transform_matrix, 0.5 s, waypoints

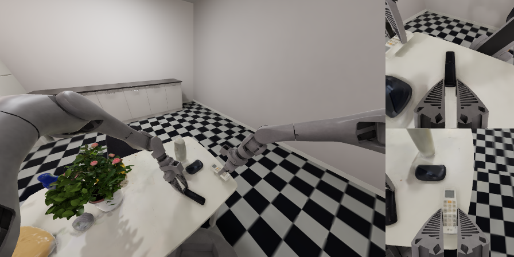R 500 -166 49, 26 23 -94, 67 -74 0, 45. L 398 76 20, -26 -47 -84, -88 48 0, 34. Base. Camera 49 24 678, 84 0 -54, 0 -100 0
right matrix: 0.697 0.668 0.260 0.500 0.628 -0.744 0.228 -0.166 0.346 0.004 -0.938 0.049; gripper: 0.045
left matrix: -0.403 -0.879 -0.257 0.398 -0.742 0.478 -0.470 0.076 0.535 0.001 -0.845 0.020; gripper: 0.034
base: 0.000 0.000 0.000

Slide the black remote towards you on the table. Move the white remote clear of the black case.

right matrix: 0.697 0.668 0.262 0.501 0.627 -0.744 0.229 -0.165 0.348 0.005 -0.937 0.032; gripper: 0.035
left matrix: -0.403 -0.879 -0.257 0.398 -0.743 0.478 -0.469 0.076 0.535 0.002 -0.845 0.020; gripper: 0.024
base: 0.000 0.000 0.001
